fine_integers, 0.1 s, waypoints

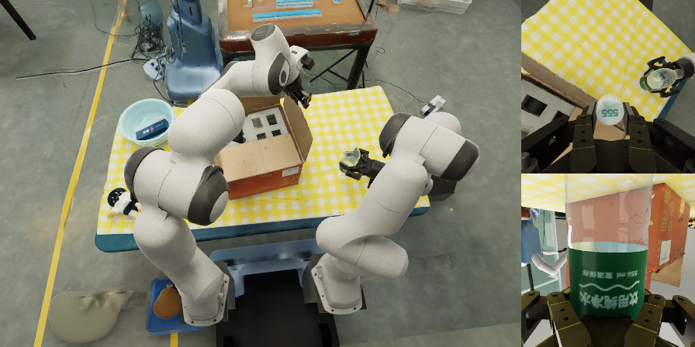R 407 -333 153, 49 87 -2, -87 49 3, 45. L 509 -149 394, 5 -41 -91, -76 -61 23, 30. Camera -194 36 1192, 48 -2 -88, -8 -100 -1
40664,-33331,15335,-8209,14391,8419,4473,50869,-14887,39367,25155,-11340,3176,3016

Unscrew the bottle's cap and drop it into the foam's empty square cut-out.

41737,-34020,11804,-8049,14143,8155,602,49947,-11792,39452,23896,-15533,3826,3
